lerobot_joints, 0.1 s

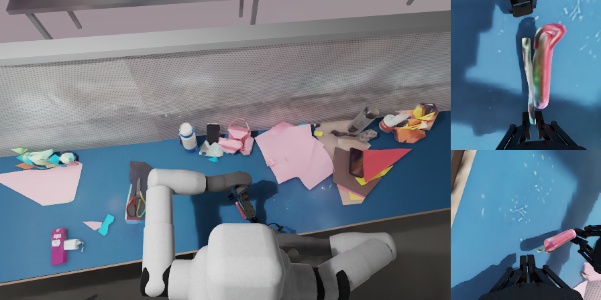R joints 40 58 -110 -127 -40 45 16, 227 -82 29, 47 40 -79, 60 52 62, 2. L joints -79 10 116 -86 -2 20 -60, 340 -9 25, -1 0 -100, -52 86 1, 9. Camera 56 57 1256, 40 0 -92, 2 -100 1
{"right_j1.pos": 39.8, "right_j2.pos": 57.8, "right_j3.pos": -110.0, "right_j4.pos": -126.8, "right_j5.pos": -39.6, "right_j6.pos": 44.8, "right_j7.pos": 16.0, "right_grip.pos": 3, "left_j1.pos": -79.2, "left_j2.pos": 9.8, "left_j3.pos": 116.4, "left_j4.pos": -85.8, "left_j5.pos": -2.2, "left_j6.pos": 19.7, "left_j7.pos": -60.0, "left_grip.pos": 13}

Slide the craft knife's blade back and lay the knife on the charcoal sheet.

{"right_j1.pos": 39.9, "right_j2.pos": 60.1, "right_j3.pos": -110.8, "right_j4.pos": -128.7, "right_j5.pos": -40.0, "right_j6.pos": 44.5, "right_j7.pos": 16.5, "right_grip.pos": 21, "left_j1.pos": -81.8, "left_j2.pos": 11.0, "left_j3.pos": 117.4, "left_j4.pos": -87.8, "left_j5.pos": -0.4, "left_j6.pos": 15.3, "left_j7.pos": -60.4, "left_grip.pos": 0}
